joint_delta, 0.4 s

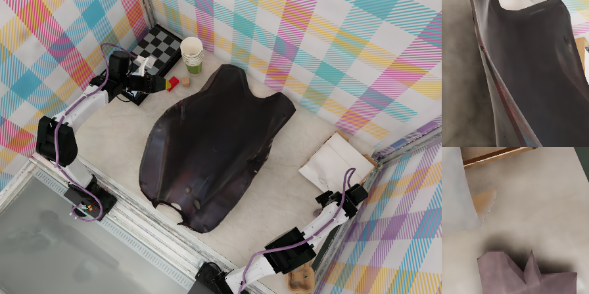R joints -22 134 110 -57 1 5, 453 -491 36, 13 -7 -99, -45 -89 0, 66. L joints 10 101 76 -19 49 -30, 467 259 213, 60 -66 -46, -2 -58 81, 60. Camera 110 -223 1293, 24 16 -96, 55 -83 0

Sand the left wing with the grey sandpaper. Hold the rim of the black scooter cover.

R494527487506497489499 L487569497560514131499
